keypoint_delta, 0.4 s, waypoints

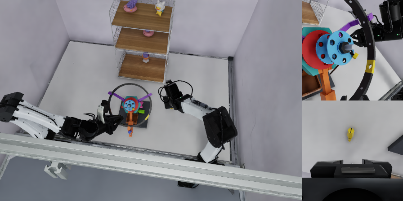R 116 1102 709, -8 79 61, -97 7 -22, 37. L -139 984 531, 76 26 59, 63 -52 -58, 14. Camera 1202, 1 84 54, 100 -1 0

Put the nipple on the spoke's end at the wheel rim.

R516546500504523471493515476 L500500500503498497497502503
